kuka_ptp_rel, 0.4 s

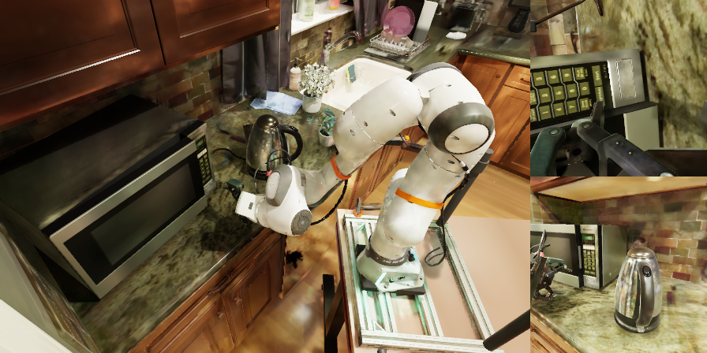R joints -17 -11 19 -152 -110 141 53, 521 -84 90, 66 -60 -45, -32 32 -89, 88. Camera 344 591 843, 6 -72 -69, -100 -9 0

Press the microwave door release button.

PTP_REL {A1 0.13, A2 0.06, A3 -0.12, A4 0.07, A5 0.08, A6 -0.04, A7 -0.11}
